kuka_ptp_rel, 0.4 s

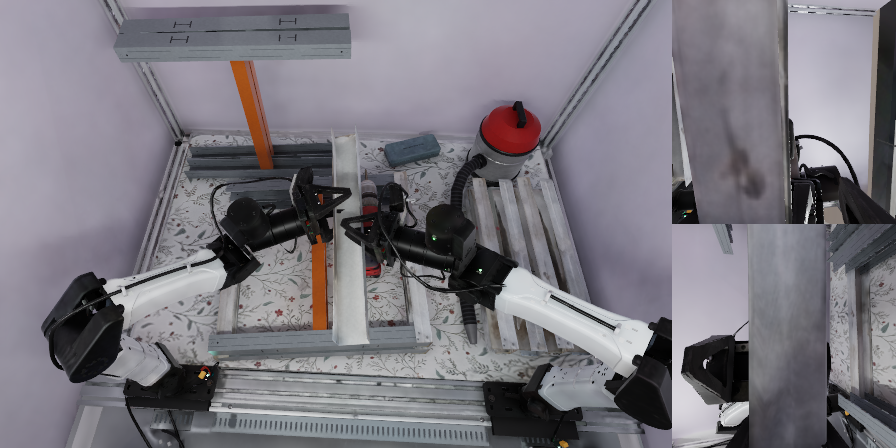R joints 53 84 66 7 -17 83, 243 12 326, 34 92 -19, 1 -21 -98, 35. L joints -44 89 54 43 26 -97, 286 19 340, 33 -93 14, -1 15 99, 69. Camera -99 15 955, 49 3 -87, 5 -100 -1

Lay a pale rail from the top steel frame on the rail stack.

R: PTP_REL {A1 -3.78, A2 -4.36, A3 -2.92, A4 -2.79, A5 -3.88, A6 -1.49}
R: GRIP(10.2)
L: PTP_REL {A1 2.61, A2 -5.38, A3 -5.43, A4 -0.65, A5 2.92, A6 0.46}
L: GRIP(74.1)
